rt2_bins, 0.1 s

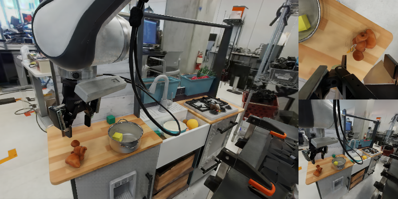R 685 348 120, 7 4 -100, -35 93 2, 63. Camera 294 455 395, 65 -65 -40, -67 -73 10

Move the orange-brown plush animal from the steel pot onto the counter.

0 124 126 136 127 128 128 0
